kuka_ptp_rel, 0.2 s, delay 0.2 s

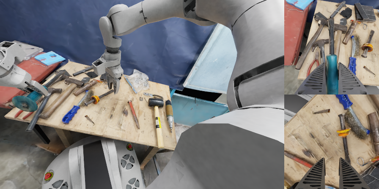R joints 44 -27 -134 -93 37 -27 59, 372 -153 97, -2 -6 -100, 93 37 -5, 44. L joints -52 60 135 -114 -128 42 25, 375 179 132, 31 -22 -92, -41 -91 8, 39. Base. Head -27 47. Camera -115 -3 578, 59 -44 -68, -40 -89 23

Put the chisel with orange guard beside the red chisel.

R: PTP_REL {A1 -0.11, A2 2.27, A3 -0.57, A4 2.26, A5 0.87, A6 2.75, A7 -0.21}
R: GRIP(45.5)
L: PTP_REL {A1 -0.13, A2 0.18, A3 0.04, A4 0.01, A5 0.00, A6 0.03, A7 -0.02}
L: GRIP(0.0)
